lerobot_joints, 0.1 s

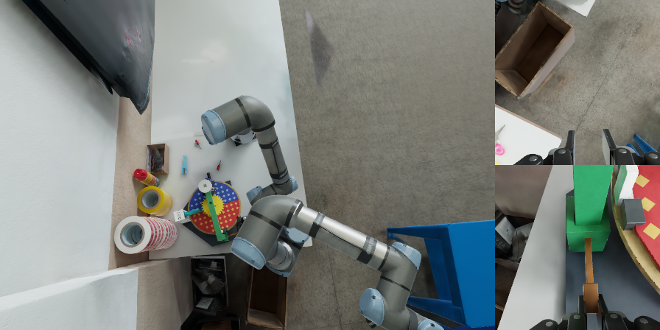R joints 3 -111 -115 -50 61 102, 240 206 43, 50 -6 -87, -14 -99 0, 13. L joints 37 -68 -98 -104 91 -153, -89 640 391, 0 -1 -100, -99 -17 0, 29. Camera 219 244 1429, -11 -24 -96, -91 42 0
{"right_j1.pos": 2.9, "right_j2.pos": -111.1, "right_j3.pos": -115.3, "right_j4.pos": -49.7, "right_j5.pos": 60.5, "right_j6.pos": 102.1, "right_grip.pos": 15, "left_j1.pos": 36.7, "left_j2.pos": -68.3, "left_j3.pos": -98.1, "left_j4.pos": -104.1, "left_j5.pos": 90.5, "left_j6.pos": -153.0, "left_grip.pos": 33}

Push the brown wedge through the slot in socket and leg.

{"right_j1.pos": 2.6, "right_j2.pos": -111.2, "right_j3.pos": -115.2, "right_j4.pos": -49.3, "right_j5.pos": 60.5, "right_j6.pos": 101.7, "right_grip.pos": 0, "left_j1.pos": 36.7, "left_j2.pos": -68.3, "left_j3.pos": -98.1, "left_j4.pos": -104.1, "left_j5.pos": 90.5, "left_j6.pos": -153.0, "left_grip.pos": 33}
